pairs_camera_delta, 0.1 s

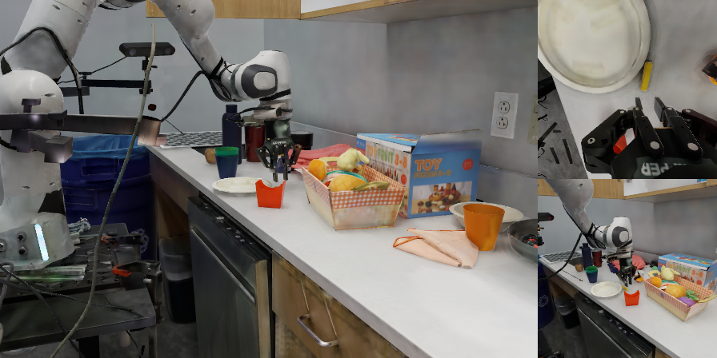R 33 -7 1405, 6 98 19, 93 -12 34, 27. Camera 372, 0 -97 -23

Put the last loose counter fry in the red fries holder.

position x=-3 y=+5 z=+12 rotation rx=+1.4 ry=+3.1 rz=+3.3 grip=-1
